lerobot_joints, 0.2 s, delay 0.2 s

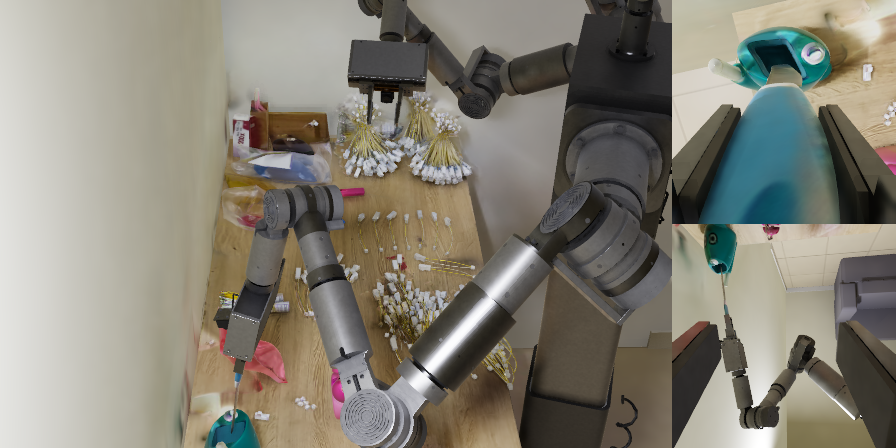R joints 150 -78 -98 -81 87 114 134, 425 -120 420, -13 83 -54, -99 -15 0, 44. L joints -130 -54 130 -117 -47 110 -55, 504 445 282, 22 1 -98, 8 -100 1, 29. Camera 37 1524 1361, 23 -78 -58, -96 -28 0
{"right_j1.pos": 150.0, "right_j2.pos": -77.9, "right_j3.pos": -98.2, "right_j4.pos": -80.8, "right_j5.pos": 86.8, "right_j6.pos": 114.0, "right_j7.pos": 134.0, "right_grip.pos": 55, "left_j1.pos": -129.6, "left_j2.pos": -53.7, "left_j3.pos": 129.7, "left_j4.pos": -117.0, "left_j5.pos": -47.5, "left_j6.pos": 110.2, "left_j7.pos": -55.4, "left_grip.pos": 36}

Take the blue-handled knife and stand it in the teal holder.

{"right_j1.pos": 149.7, "right_j2.pos": -78.0, "right_j3.pos": -98.4, "right_j4.pos": -81.0, "right_j5.pos": 86.8, "right_j6.pos": 114.0, "right_j7.pos": 134.2, "right_grip.pos": 56, "left_j1.pos": -127.3, "left_j2.pos": -53.6, "left_j3.pos": 130.5, "left_j4.pos": -116.2, "left_j5.pos": -45.3, "left_j6.pos": 108.0, "left_j7.pos": -54.4, "left_grip.pos": 19}
